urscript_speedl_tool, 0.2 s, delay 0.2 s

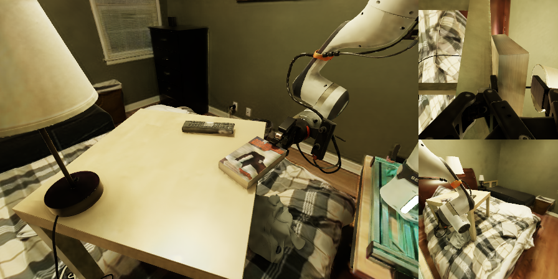R 172 366 473, -73 -2 -68, 1 -100 1, 45. Camera 818, -2 57 82, 100 4 0

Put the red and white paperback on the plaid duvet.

speedl(in_tool([0.000, 0.003, 0.000, -0.02, -0.01, 0.02]), a=5)
rq_move(255)
